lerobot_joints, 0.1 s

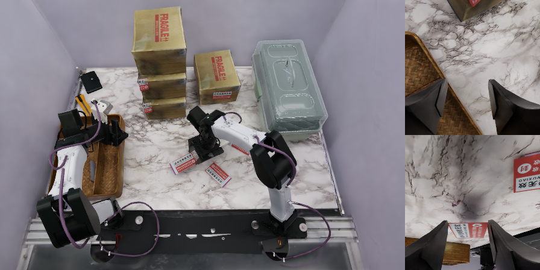R joints 44 115 86 -57 -6 102, 251 15 48, -4 13 -99, -85 -53 -3, 52. L joints 21 68 44 -23 44 22, 303 312 137, 70 -46 -54, -42 -88 22, 54. Camera -133 -19 982, 46 1 -89, 4 -100 1
{"right_j1.pos": 44.2, "right_j2.pos": 115.3, "right_j3.pos": 86.3, "right_j4.pos": -57.0, "right_j5.pos": -6.4, "right_j6.pos": 102.0, "right_grip.pos": 63, "left_j1.pos": 21.3, "left_j2.pos": 68.4, "left_j3.pos": 44.1, "left_j4.pos": -23.1, "left_j5.pos": 44.2, "left_j6.pos": 22.3, "left_grip.pos": 65}

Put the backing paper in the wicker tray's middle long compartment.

{"right_j1.pos": 40.9, "right_j2.pos": 115.1, "right_j3.pos": 93.8, "right_j4.pos": -58.2, "right_j5.pos": -6.8, "right_j6.pos": 95.7, "right_grip.pos": 56, "left_j1.pos": 16.3, "left_j2.pos": 62.1, "left_j3.pos": 38.9, "left_j4.pos": -17.5, "left_j5.pos": 49.8, "left_j6.pos": 14.0, "left_grip.pos": 66}
